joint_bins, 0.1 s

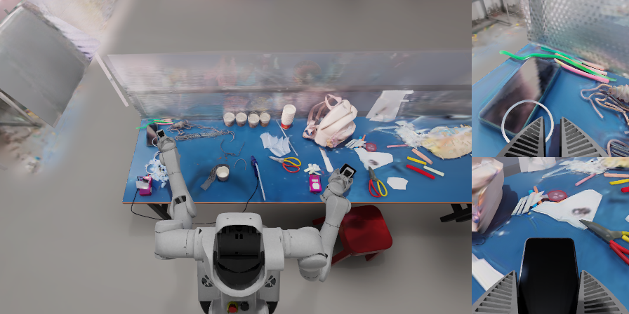R joints -67 -11 35 -128 52 -62 -44, 437 -588 74, 56 -52 -65, -68 -73 0, 75. L joints 27 -1 -20 -83 -3 54 18, 703 472 37, 65 40 -65, 52 -85 0, 18. Camera -125 -2 1328, 48 1 -88, 0 -100 -1

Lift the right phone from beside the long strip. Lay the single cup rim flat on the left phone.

128 128 128 128 128 128 128 145 127 128 128 131 128 126 128 42
